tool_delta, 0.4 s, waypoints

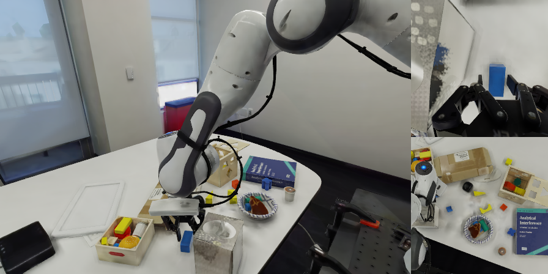R -75 560 555, 10 99 -12, -98 12 14, 50. Camera 597, -1 36 93, 100 3 0

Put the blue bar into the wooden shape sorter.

R496505502498497500499
